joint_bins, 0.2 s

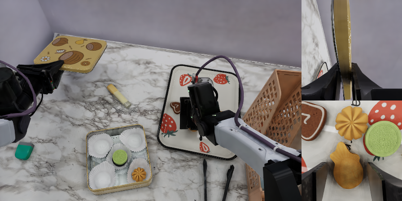R joints 29 122 82 -11 11 13, 455 -75 24, 62 14 -77, 21 -98 -1, 57. L joints 15 94 45 38 15 -88, 471 358 190, 98 1 -20, 20 1 98, 12. Camera 49 -7 752, 53 10 -84, 19 -98 0

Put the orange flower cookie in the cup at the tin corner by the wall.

128 128 128 128 128 128 170 128 128 128 128 128 128 0
